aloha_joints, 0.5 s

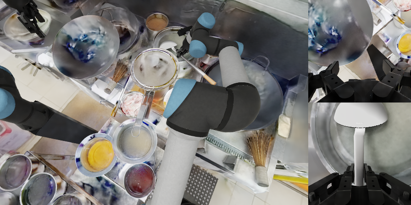R joints -165 -30 52 -116 -74 -44, 759 -29 188, -2 28 -96, 87 -47 -16, 17. L joints -205 -116 115 -90 -90 17, 337 443 499, 1 0 -100, -66 -75 -1, 85. Camera 140 -200 929, 32 19 -93, 51 -86 0
[-3.570, -2.020, 2.008, -1.565, -1.568, 0.290, 1.00, -2.873, -0.519, 0.914, -2.023, -1.291, -0.772, 0.20]

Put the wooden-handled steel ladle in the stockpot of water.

[-3.570, -2.020, 2.008, -1.565, -1.568, 0.290, 1.00, -2.860, -0.480, 0.854, -1.973, -1.326, -0.774, 0.00]
